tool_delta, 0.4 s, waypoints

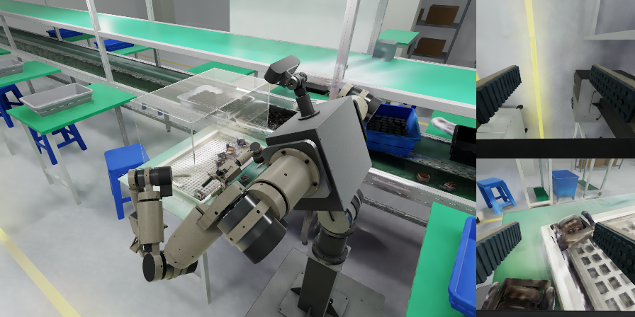R -143 867 1001, -73 42 -54, -59 1 81, 75. L -300 832 652, 2 100 -2, 58 1 82, 75. Camera 923, 0 56 83, 100 0 0

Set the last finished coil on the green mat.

R517523518504500498501
